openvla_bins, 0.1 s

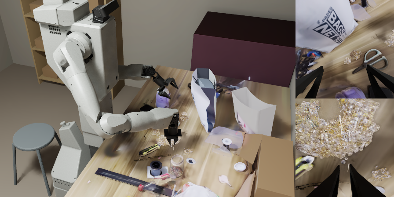R 150 277 1928, 0 83 56, 100 0 -1, 20. L 170 -39 2101, 75 64 15, -57 75 -34, 90. Camera 1347, 0 -83 -56

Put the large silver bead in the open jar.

128 129 129 128 128 128 60 128 128 128 128 128 128 253
